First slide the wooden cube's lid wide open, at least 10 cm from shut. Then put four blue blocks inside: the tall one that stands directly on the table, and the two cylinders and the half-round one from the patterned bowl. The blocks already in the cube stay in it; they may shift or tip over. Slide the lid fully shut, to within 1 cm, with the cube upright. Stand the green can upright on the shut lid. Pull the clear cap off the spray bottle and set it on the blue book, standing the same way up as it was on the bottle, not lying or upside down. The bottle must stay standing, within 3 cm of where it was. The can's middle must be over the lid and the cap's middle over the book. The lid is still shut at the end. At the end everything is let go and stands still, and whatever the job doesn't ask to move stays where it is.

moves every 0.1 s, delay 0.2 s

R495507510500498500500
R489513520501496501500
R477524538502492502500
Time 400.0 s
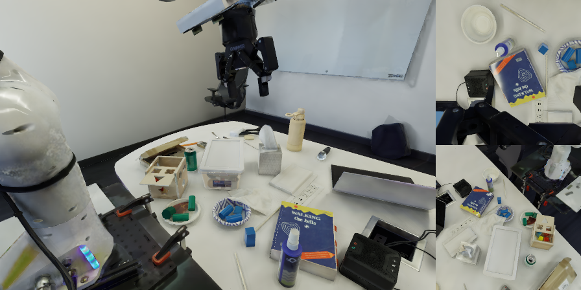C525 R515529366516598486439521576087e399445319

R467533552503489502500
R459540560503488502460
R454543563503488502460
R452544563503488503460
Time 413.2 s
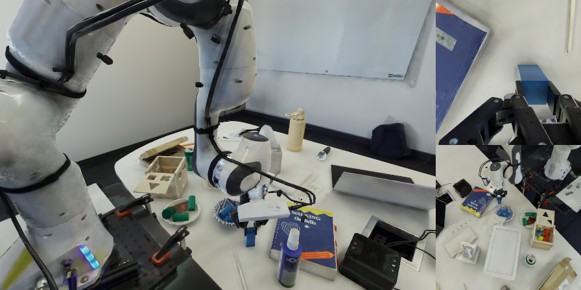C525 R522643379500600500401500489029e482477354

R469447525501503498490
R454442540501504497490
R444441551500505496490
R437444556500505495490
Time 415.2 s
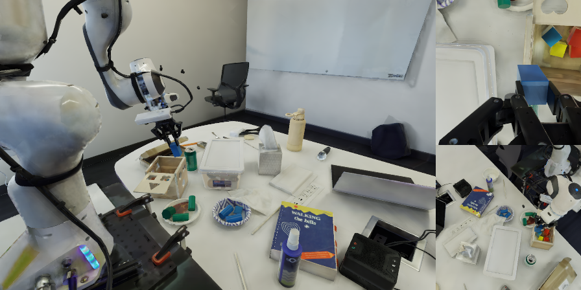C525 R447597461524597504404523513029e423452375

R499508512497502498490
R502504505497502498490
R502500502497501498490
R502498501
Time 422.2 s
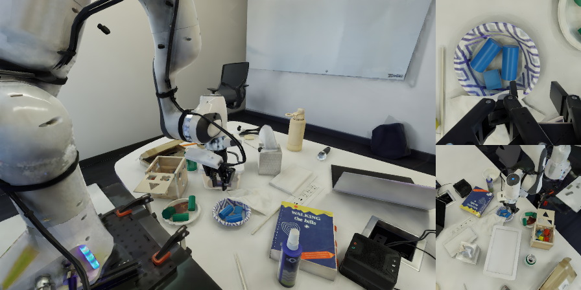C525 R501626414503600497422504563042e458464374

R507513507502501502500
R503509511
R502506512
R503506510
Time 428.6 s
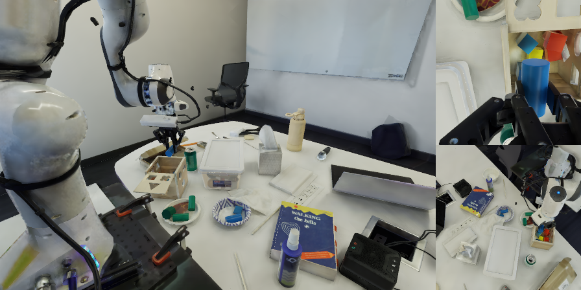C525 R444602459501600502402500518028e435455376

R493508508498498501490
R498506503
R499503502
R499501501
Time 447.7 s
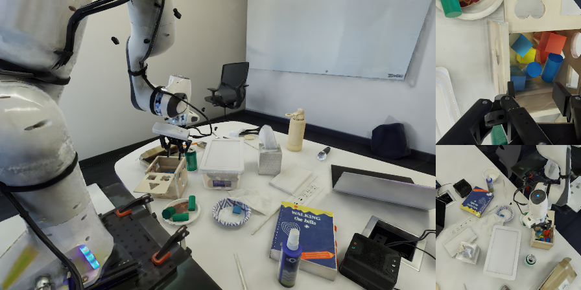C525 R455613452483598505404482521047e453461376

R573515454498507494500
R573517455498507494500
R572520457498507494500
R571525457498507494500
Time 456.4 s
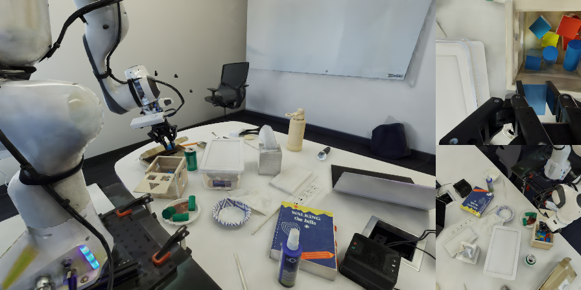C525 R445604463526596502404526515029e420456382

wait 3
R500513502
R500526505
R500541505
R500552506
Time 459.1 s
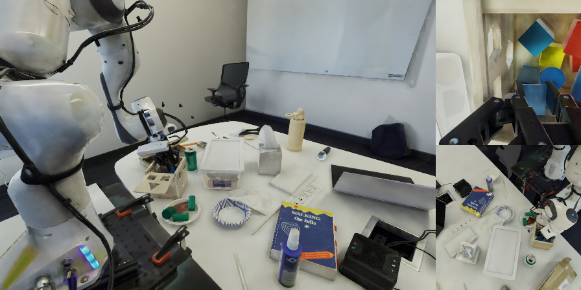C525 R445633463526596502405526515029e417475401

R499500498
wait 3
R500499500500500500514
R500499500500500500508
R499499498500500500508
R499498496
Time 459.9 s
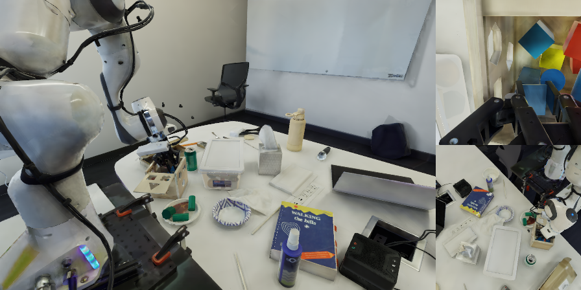C525 R445633462526596502405526515035e417475401

R499484494
R498470493
R498451494
R499436494
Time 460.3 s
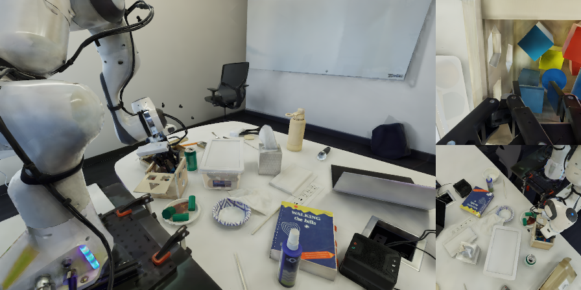C525 R445632462526597502404525515036e417473399

R491436477495500502500
R482443461490500506500
R475461437486500511464
R474476421484500514464
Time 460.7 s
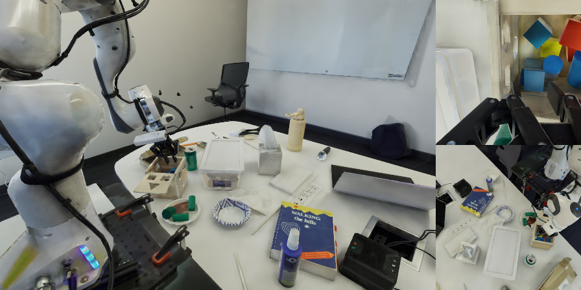C525 R443617460525597500404525516036e419464391

R479487409484500515466
R482492404484501515476
R484493403484501515486
R484492404484501515500
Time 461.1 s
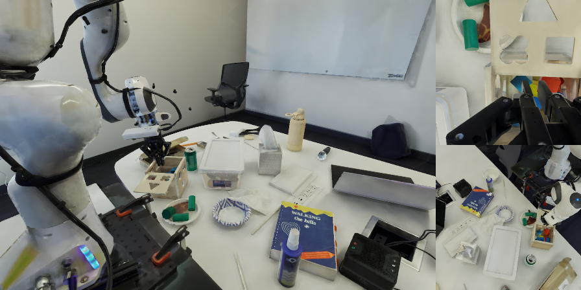C525 R436614437512598485402514514004e423455380

R486495415485500515500
R487499425486500514500
R490511450491500510500
R492522470495500507500
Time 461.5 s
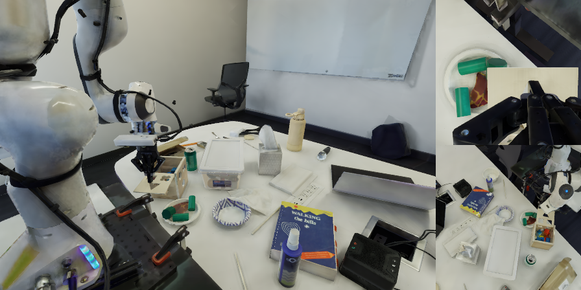C525 R433615410498595469401503515000e426452374

R493528486498499504500
R493532494499499503500
R494525498499500503500
R496517501
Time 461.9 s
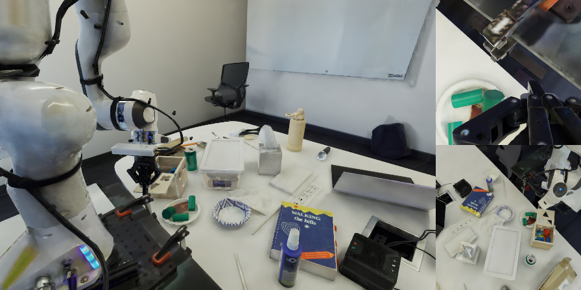C525 R431621402495594465401500515000e428453376

R498509505
R499504508
R500502509
R500502508
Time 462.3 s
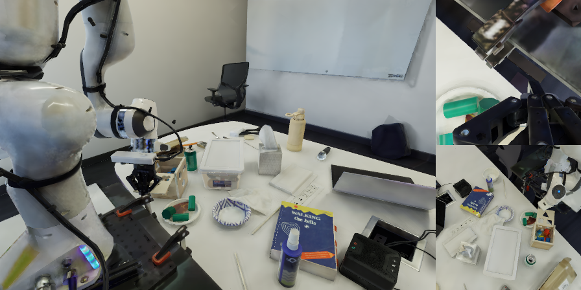C525 R431624400494593464401499515000e429456380

R499502506
R499502503
R498501501
hold
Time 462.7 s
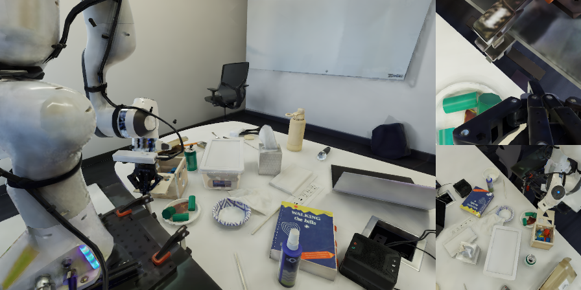C525 R431625402493594465401498515000e430456381

hold
R500499498
R500498498
R501498499
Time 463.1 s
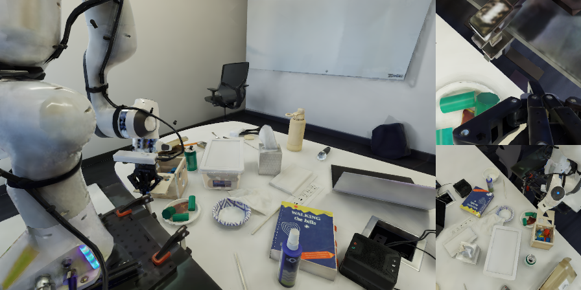C525 R430625402493593465401498515000e430457382

hold
hold
hold
hold
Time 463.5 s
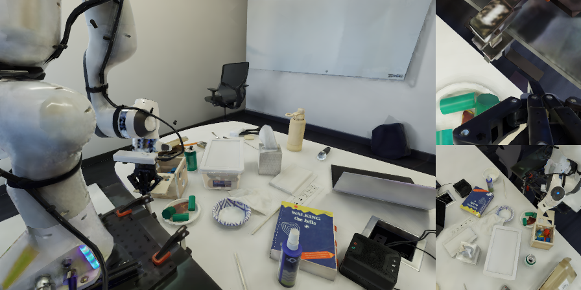C525 R430625402492593464401498515000e430457382

R502499512
R504499524
R505499537
R505501545
R505504549
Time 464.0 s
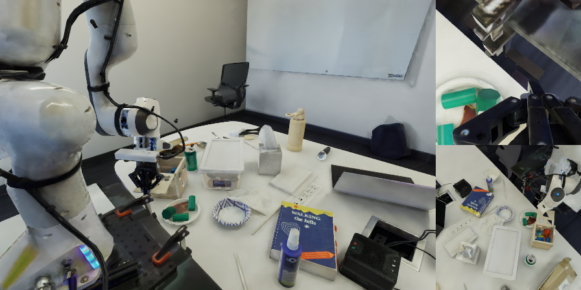C525 R432624407493593465401498515000e430457382

R505507552
R505509550
R504510548
R503510540
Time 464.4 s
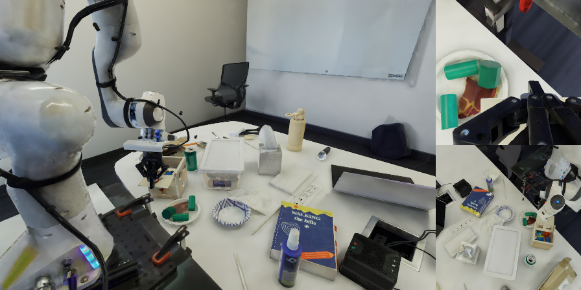C525 R434623420493593465401498515000e431459385

R502510534
R501510527
R501510524
R500509517
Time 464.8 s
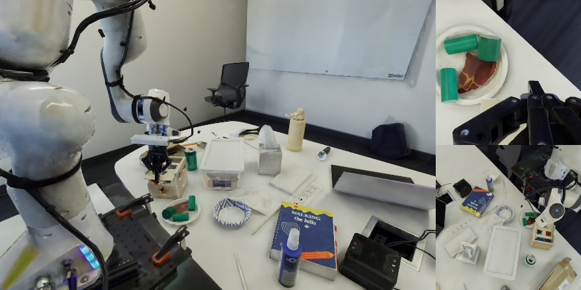C525 R435623431493593465401498515000e432463388

R499509511
R499508507
R498507504
R498507503
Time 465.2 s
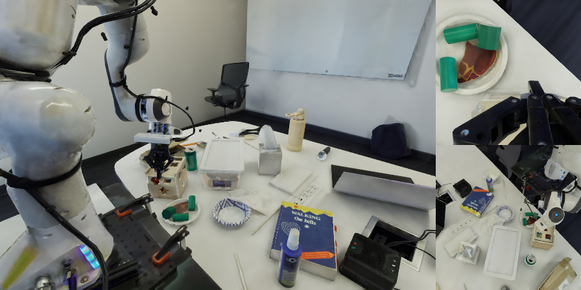C525 R436624434493593465401498515000e432465390

R498506503
R498506502
R499505502
R499503502
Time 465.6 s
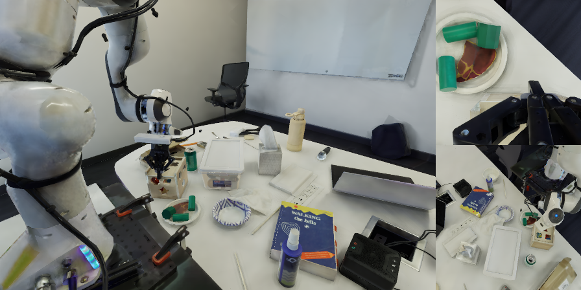C525 R435624434492593464401497515000e432465391

hold
hold
hold
hold
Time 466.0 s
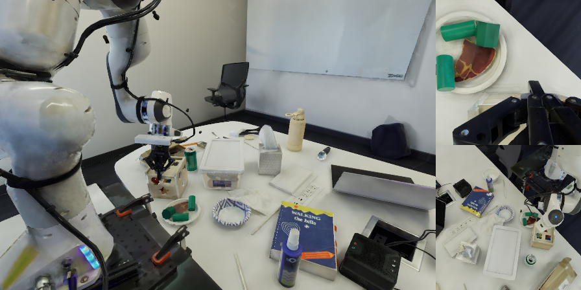C525 R435625435492593464401497515000e432466392

hold
hold
hold
hold
hold
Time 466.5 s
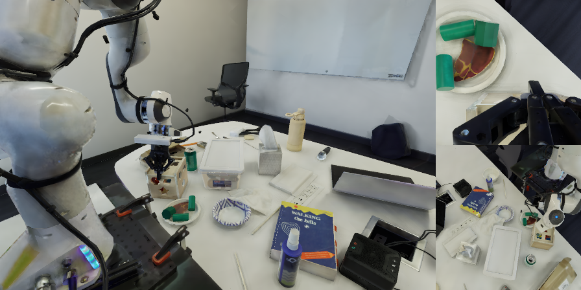C525 R435625435492593464401498515000e432466392

R500487490
R498475480
R501460490503504499500
R504448500504509499500
R512446527507517498540
R518448547508523497540
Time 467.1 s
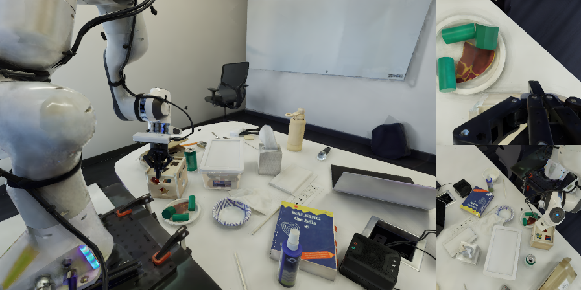C525 R435620436492594467402498518000e431463388

R525458562509527496540
R528468572508529496540
R529481576507529496540
R530491579506529495540
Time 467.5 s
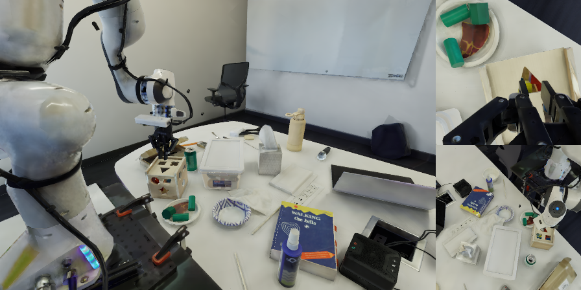C525 R441606454490598482409499542030e431459384

R531503582505529494540
R531512584505530494539
R529520579504528493530
R528525574504527493520
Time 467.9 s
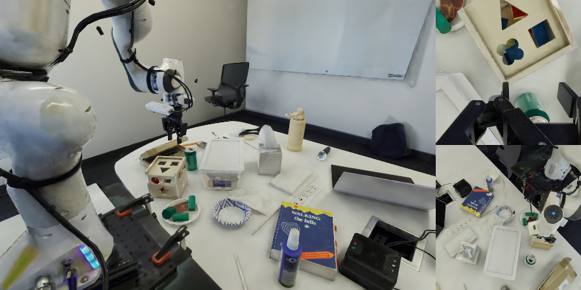C525 R450601478493600494426499568067e432464390

R523526558502520494511
R520523544501515495500
R515517527500509497500
R511511514499505498500
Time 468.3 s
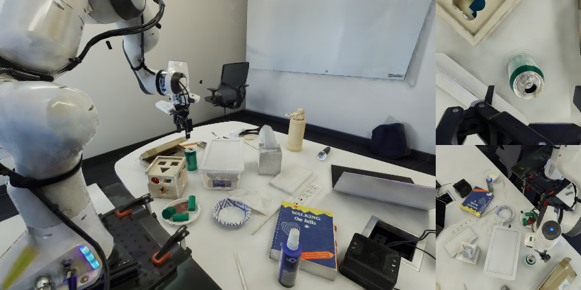C525 R455606497498600500444499583087e432474399

R508506506
R507504501
R506503499
R506503497
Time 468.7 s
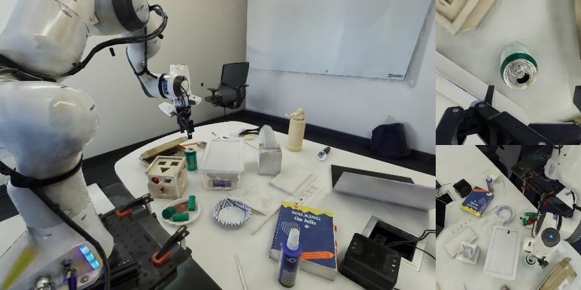C525 R457608501500600502447498585087e431479402

R504503497
R503503497
R501502499
hold
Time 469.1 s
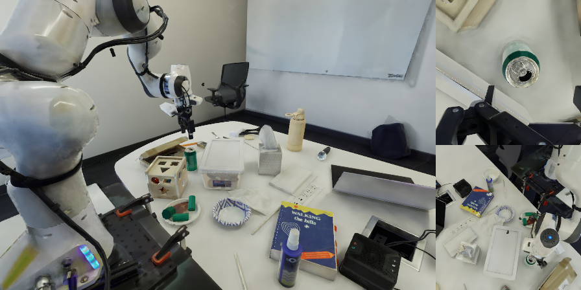C525 R458608501500600500448500585087e432479403

hold
hold
hold
hold
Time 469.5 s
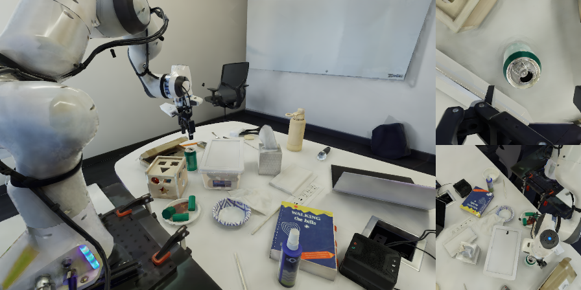C525 R458609501500600499448500585087e432481404

R503513502500505500500
R505527505500512500500
R506543505500515500500
R505556506501515500500
R503556506502510500500
R501553506503506500500
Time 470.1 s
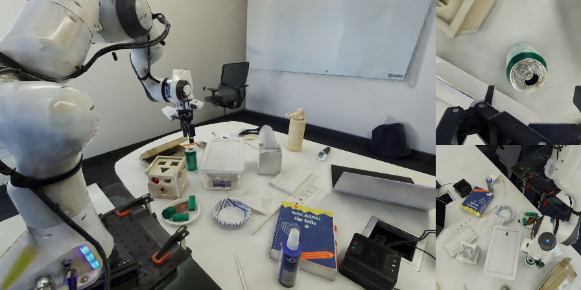C525 R460617500500600497458502591087e432485406

R499542504503504500500
R499534503503503501500
R499520504503502501500
R499509505503502501500
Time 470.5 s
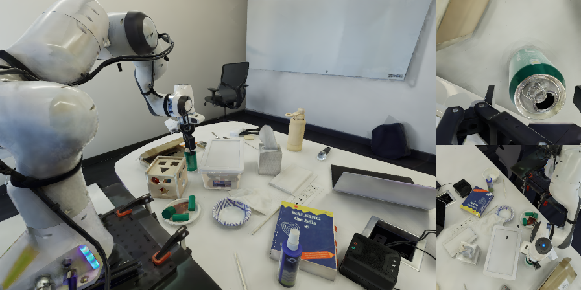C525 R460632499501600497462503592087e433494410

R499502506503502501500
R499499506503502501500
R499499505503502501500
R499500504502501501500
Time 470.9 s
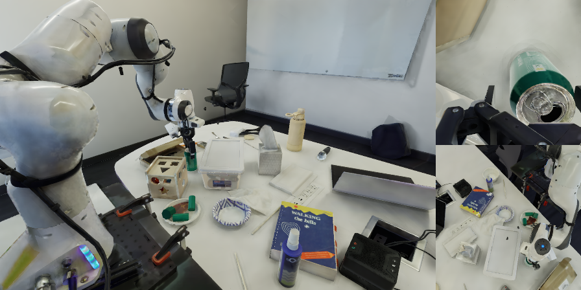C525 R460635499501600497462503592087e433496411

R499500503
hold
hold
hold
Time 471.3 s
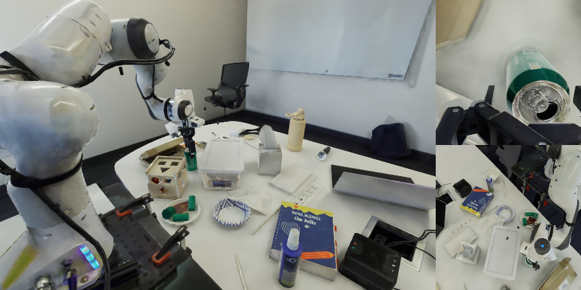C525 R460634500500600499463501593087e433496411

hold
hold
R499501499500500500460
R499500500500500500460
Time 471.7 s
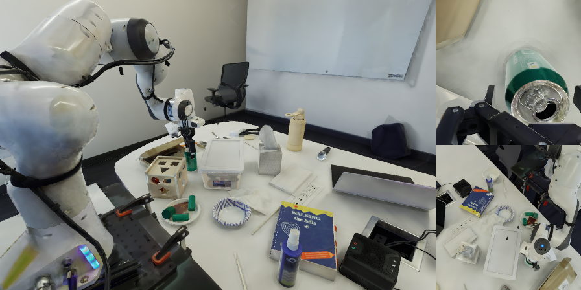C525 R460634500500600499463501593087e433497411

R499500498500500500460
R498500496500500500460
R498487493500500500460
R497474490500500500460
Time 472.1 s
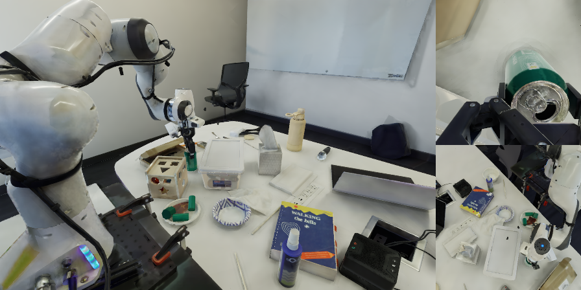C525 R460634500500600499463501593064e433496411

R494452487500500500460
R491432484500500500460
R486416477
R483408470
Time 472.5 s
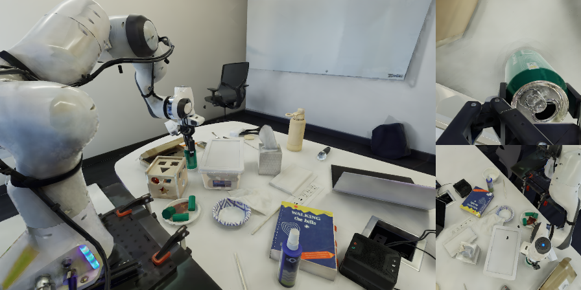C525 R459628502500600502463499593064e432491408

R479409457496500500490
R477414447496501500490
R475428434496501499490
R473440423496501499490
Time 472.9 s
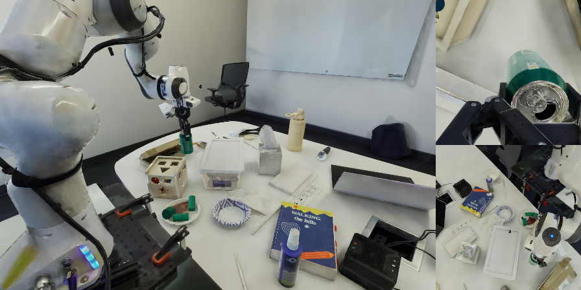C525 R454603499499600503462497592064e429475399

R472460413496501499490
R472475406497501498490
R475492407498501498490
R477504411
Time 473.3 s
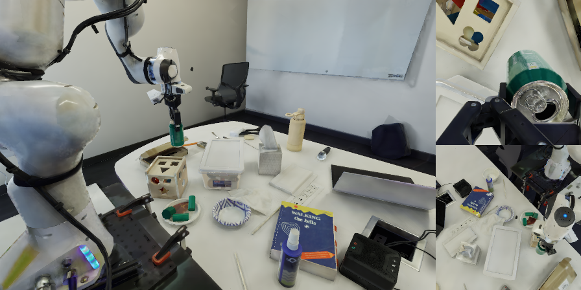C525 R445590483498600501462499593064e425460386

R483514428
R488519444
R494520463
R497520476
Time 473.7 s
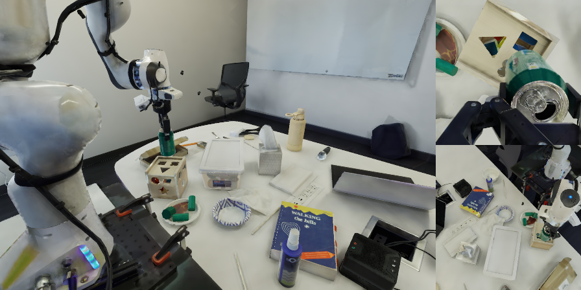C525 R439594463498600500462500593064e423453376

R498516484
R498515489
R498510491
R498506493
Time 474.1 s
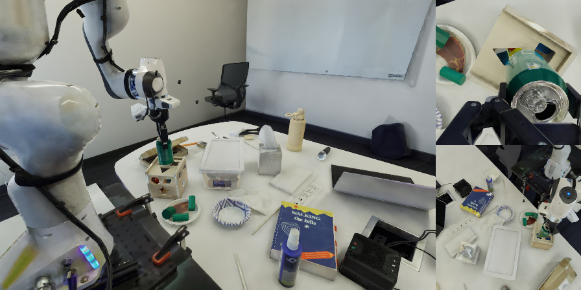C525 R439600458499600500462499593064e423453376

R498502494
R498500495
R498499495
R498499495
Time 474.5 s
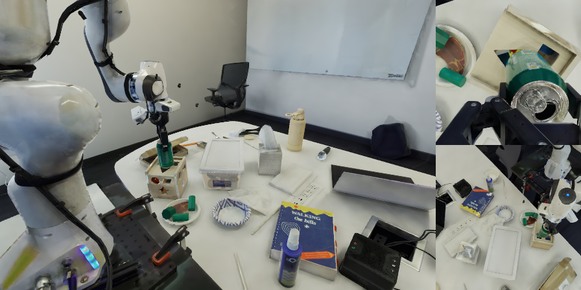C525 R439602458499600500462500593064e423453377

R498499495
R499499495
R500498496
R501497497
R501497498
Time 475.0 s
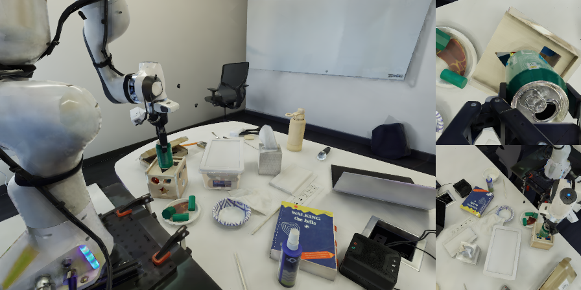C525 R438602457500600500463500593064e423453377

R501497498
R501497499
R501498500
hold
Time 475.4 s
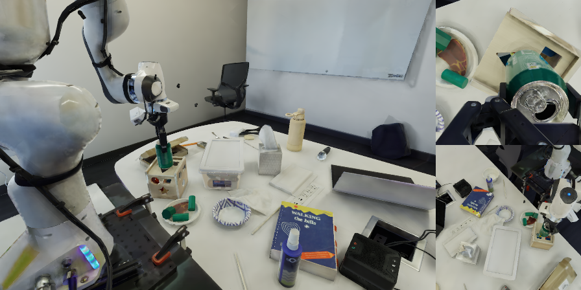C525 R438602457500600500463500593064e423453377

hold
hold
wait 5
R500501500499500500524
R500500499499500500524
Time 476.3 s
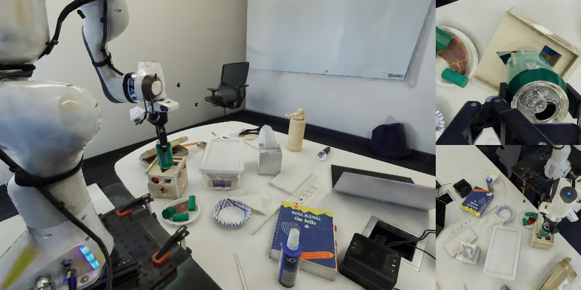C525 R438601457500600500463500593064e423453376

R499500498499500500524
R499500496500500500517
R499486494500500500508
R498472492
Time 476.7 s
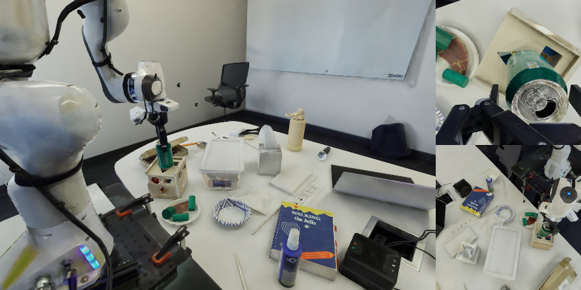C525 R438601456500600500463500593088e423452376

R500453493
R501439494
R520445480
R538457465
